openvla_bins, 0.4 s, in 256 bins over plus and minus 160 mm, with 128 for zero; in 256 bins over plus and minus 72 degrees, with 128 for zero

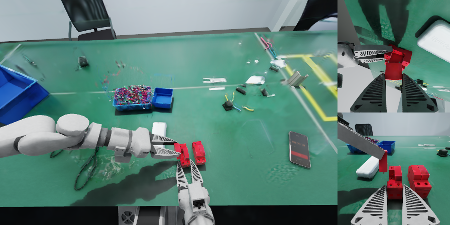R 70 218 567, -9 -46 88, 99 -14 3, 41. L 22 139 519, 87 25 43, -21 -61 77, 44. Camera 630, -5 -53 -85

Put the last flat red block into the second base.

128 128 128 128 128 128 0 131 130 132 132 134 130 73
